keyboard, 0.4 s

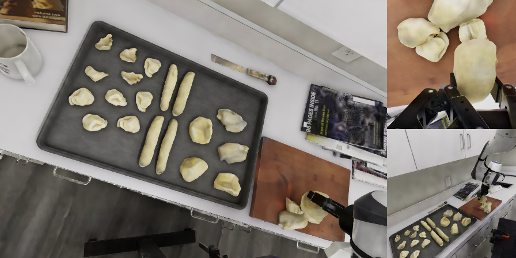R 580 603 -44, 7 94 34, -91 -8 41, 45. Camera 724, 31 93 21, 95 -32 0

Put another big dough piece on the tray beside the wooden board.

> r1 x40
